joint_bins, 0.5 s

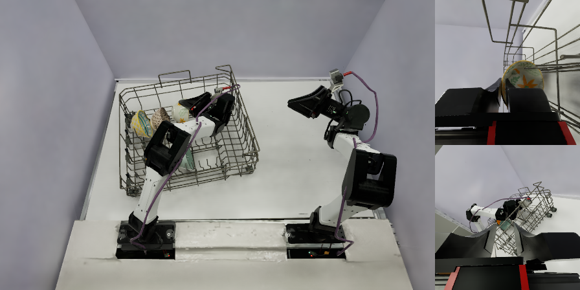R joints -13 91 50 76 -72 72, 361 -204 317, 44 88 19, 74 -24 -63, 42. L joints -35 129 90 11 -82 56, 482 181 175, 67 74 -6, 3 -11 -99, 8. Camera -172 46 966, 50 0 -87, -1 -100 0

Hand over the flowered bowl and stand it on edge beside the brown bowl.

128 128 128 128 128 128 134 128 132 130 118 127 114 0
